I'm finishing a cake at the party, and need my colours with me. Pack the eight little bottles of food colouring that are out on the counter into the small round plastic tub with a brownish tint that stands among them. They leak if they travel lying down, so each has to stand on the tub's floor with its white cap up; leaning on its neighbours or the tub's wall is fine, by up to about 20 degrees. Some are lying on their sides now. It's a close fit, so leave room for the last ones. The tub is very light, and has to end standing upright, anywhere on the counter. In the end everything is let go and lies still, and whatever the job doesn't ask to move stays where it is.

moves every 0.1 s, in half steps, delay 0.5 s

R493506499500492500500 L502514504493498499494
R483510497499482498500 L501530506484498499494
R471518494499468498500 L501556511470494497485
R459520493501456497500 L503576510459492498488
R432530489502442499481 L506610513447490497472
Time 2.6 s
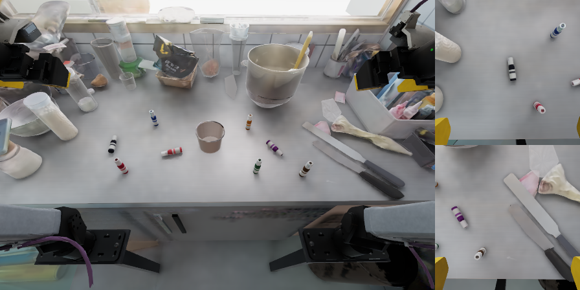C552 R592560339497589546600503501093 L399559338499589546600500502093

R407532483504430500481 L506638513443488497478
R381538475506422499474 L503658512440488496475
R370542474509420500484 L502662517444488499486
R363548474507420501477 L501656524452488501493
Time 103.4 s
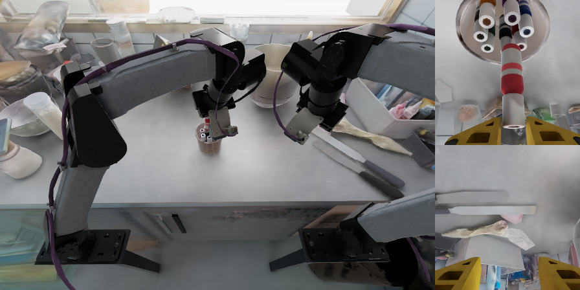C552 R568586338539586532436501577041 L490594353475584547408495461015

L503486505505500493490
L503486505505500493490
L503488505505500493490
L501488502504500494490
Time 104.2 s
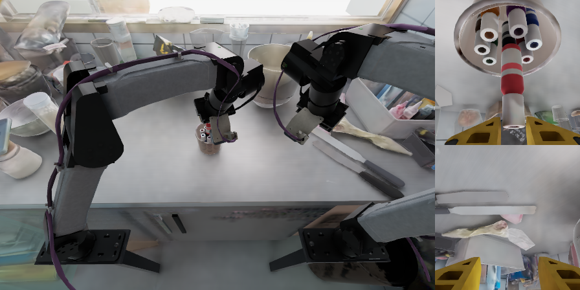C552 R568586338539586532436501577041 L491598354477584549408497461015

L497504499
L499504498
hold
hold
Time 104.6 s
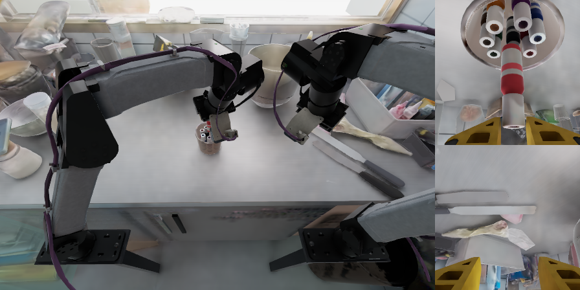C552 R568586338539586532436501577041 L491596354479583551408500461015

hold
L503510501
L504520503501500497490
L503536501
L505546502
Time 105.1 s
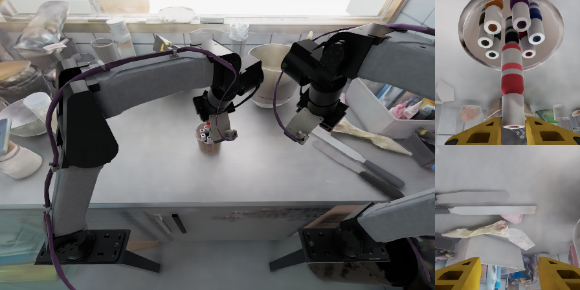C552 R568586338539586532436501577041 L491596354479583551408500461015

L509548505504500494490
L514550506505500493490
L514548506505500493490
L517544507505500493490
L514532506505500493490
L513526505504500494490
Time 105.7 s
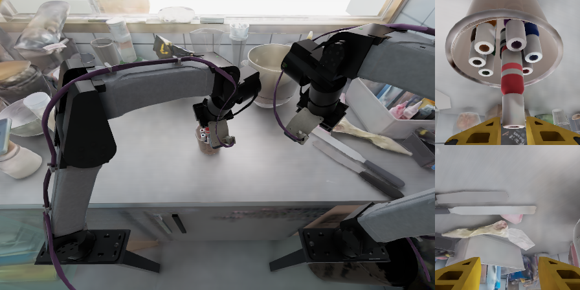C552 R568586338539586532436501577041 L490603353477584550408498461015

L508518503501500497490
L504514498500500500490
L503512496
L501512497
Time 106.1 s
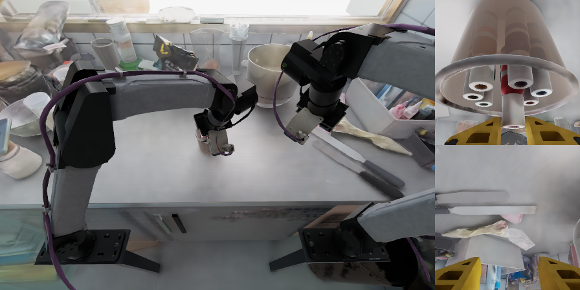C552 R568586338539586532436501577041 L490611353478584550408499461015

L504508498
L504508498
L504508498
L504508498
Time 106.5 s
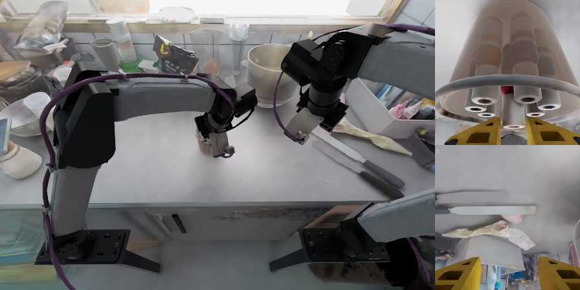C552 R568586338539586532436501577041 L490613354479583551408500461015

L504508498
L504508498
L504508498
L502508499
L500508500
L500508500
L500508500
L500508500
L500508500
L500508500
L500508500
L500506500
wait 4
L500498500500500500514
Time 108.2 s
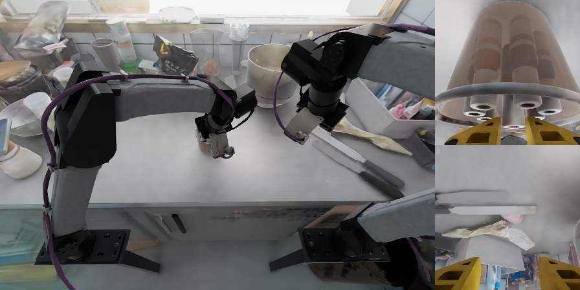C552 R568586338539586532436501577041 L490614354478583551408500461015

L500498500500500500508
L500496500500500500506
hold
L500482500
L500466500
L497432499
